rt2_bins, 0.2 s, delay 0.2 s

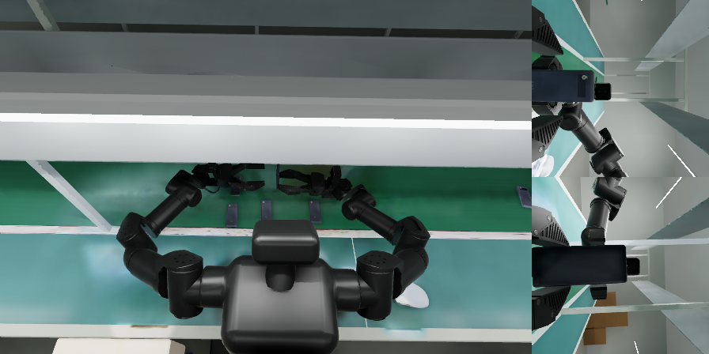R 458 -21 239, 1 99 12, 100 -1 0, 47. L 458 44 282, 1 -100 5, -100 -1 0, 72. Camera -181 43 1219, 56 -1 -83, 1 -100 1

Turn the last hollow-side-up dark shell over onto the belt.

0 128 128 128 128 128 128 185 128 128 128 128 128 128 85
